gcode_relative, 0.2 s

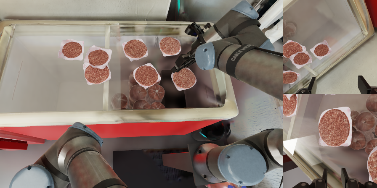R 389 -188 105, -18 54 -82, 32 -76 -57, 26. L 374 363 420, 48 1 -87, 55 77 32, 70. Camera 56 41 722, 35 -10 -93, -10 -99 7

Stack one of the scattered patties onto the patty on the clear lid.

T1 G91 G1 X-18.5 Y14.3 Z-27.6 A6.3 B3.3 C1.0 S26.0
T2 G91 G1 X0.0 Y0.0 Z0.0 A0.0 B0.0 C0.0 S70.2
